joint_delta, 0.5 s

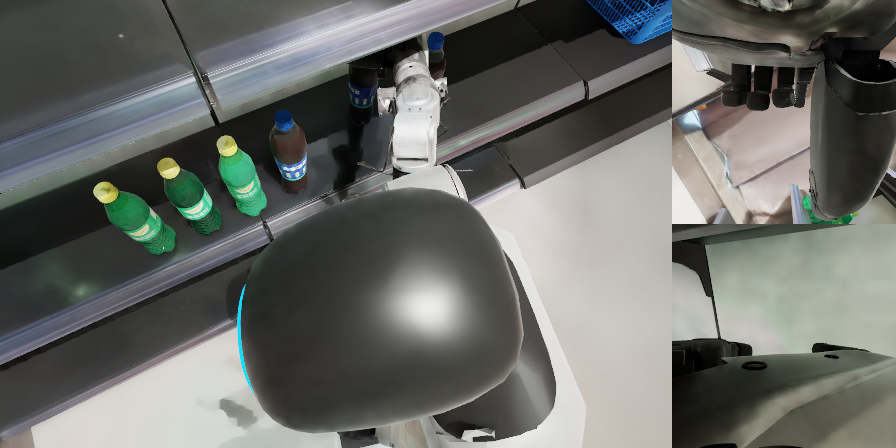R joints -19 -16 -105 -51 -12 78 11, 3 -521 287, 67 -74 0, -74 -67 -2, 62, tips -47 64 198, -47 142 205, -40 77 130, -64 82 125, -80 90 121. L joints -8 25 -13 9 0 -22 46, 310 195 156, 84 -52 -15, 54 81 24, 104, tips 6 43 197, 11 170 209, 21 89 128, 40 92 130, 61 100 128. Camera 114 28 785, -6 -38 -92, -99 14 0

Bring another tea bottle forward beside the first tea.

R382451620506377561287507t500501500i500499500
